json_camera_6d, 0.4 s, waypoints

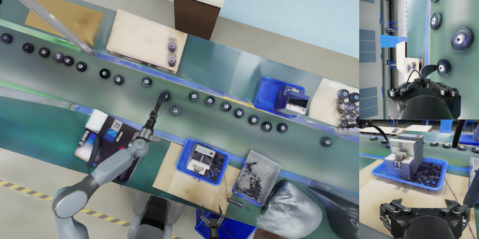R 207 557 959, 2 -79 62, 100 4 1, 103. L -136 -93 936, 27 -84 47, -13 45 88, 10. Camera 1082, 0 -5 -100
{"right": {"position": [0.207, 0.557, 0.959], "rotation": [0.033, -0.617, -0.786, 0.999, 0.038, 0.013], "gripper": 0.103}, "left": {"position": [-0.136, -0.093, 0.936], "rotation": [0.955, 0.296, -0.013, -0.127, 0.450, 0.884], "gripper": 0.010}}

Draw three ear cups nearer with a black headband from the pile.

{"right": {"position": [0.207, 0.557, 0.959], "rotation": [0.033, -0.617, -0.786, 0.999, 0.038, 0.013], "gripper": 0.103}, "left": {"position": [-0.155, -0.018, 0.934], "rotation": [0.953, 0.302, -0.017, -0.129, 0.458, 0.880], "gripper": 0.000}}
